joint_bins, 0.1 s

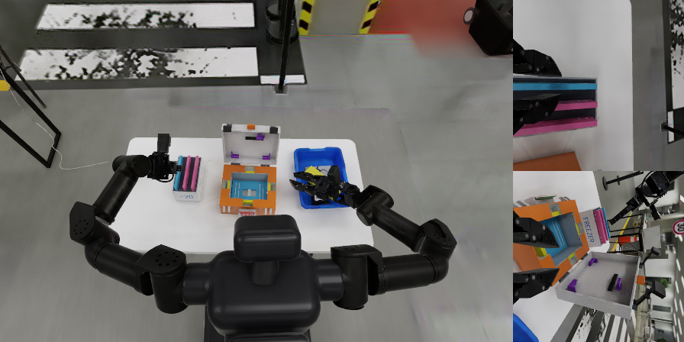R joints -32 -75 61 -107 -59 -9 22, 455 -168 218, 50 80 -34, 84 -54 -3, 31. L joints -58 61 -54 -89 106 58 36, 545 343 166, 47 -3 -88, -7 -100 0, 27. Camera -129 30 1339, 49 -3 -87, -3 -100 2

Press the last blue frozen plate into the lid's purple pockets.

128 128 128 128 128 128 128 76 130 127 128 128 126 126 127 66
